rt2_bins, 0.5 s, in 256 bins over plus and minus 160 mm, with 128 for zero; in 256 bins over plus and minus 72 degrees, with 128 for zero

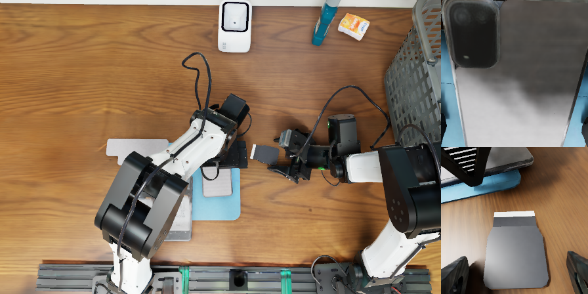R 303 -92 13, 25 81 -53, 95 -30 -1, 72. L 289 60 21, -1 0 -100, 1 -100 0, 98. Camera 41 60 919, 31 -1 -95, -5 -100 0

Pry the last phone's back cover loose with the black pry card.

0 129 128 130 129 127 129 79 128 128 128 128 128 128 9
